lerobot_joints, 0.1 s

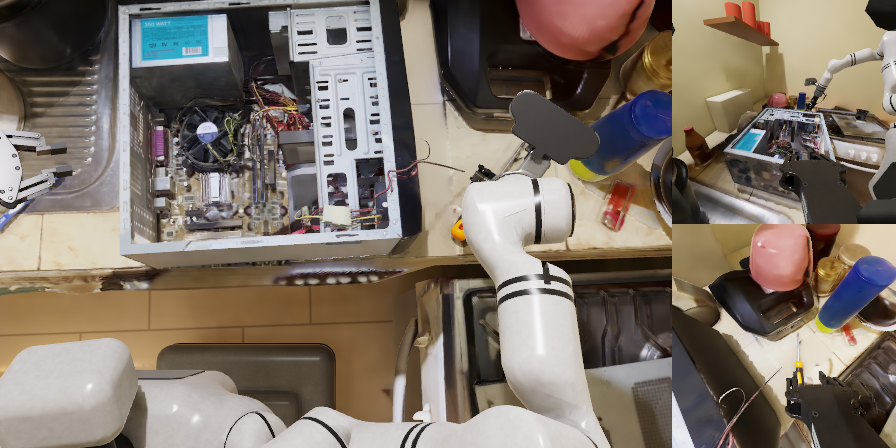R joints -68 -6 -41 -95 -55 -53 218, 314 -490 127, 28 -21 -94, -59 -81 1, 46. L joints -39 -67 67 103 64 83 -158, 329 59 274, 25 -86 -44, -96 -28 0, 24. Camera 128 -248 928, 17 -1 -98, -3 -100 1
{"right_j1.pos": -67.6, "right_j2.pos": -6.2, "right_j3.pos": -41.2, "right_j4.pos": -95.1, "right_j5.pos": -55.0, "right_j6.pos": -52.5, "right_j7.pos": 217.8, "right_grip.pos": 74, "left_j1.pos": -38.8, "left_j2.pos": -67.2, "left_j3.pos": 67.4, "left_j4.pos": 102.7, "left_j5.pos": 64.3, "left_j6.pos": 82.7, "left_j7.pos": -158.5, "left_grip.pos": 38}

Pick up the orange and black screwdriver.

{"done": true}
